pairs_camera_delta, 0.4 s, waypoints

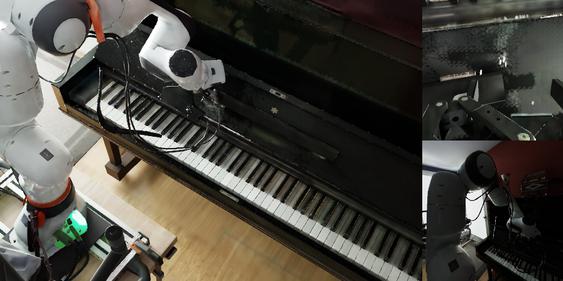R -24 -164 1474, 13 8 99, -81 -57 15, 88. Camera 1240, 0 -58 -81

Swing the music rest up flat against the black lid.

position x=-29 y=-2 z=-71 rotation rx=+0.4 ry=-0.2 rz=+0.2
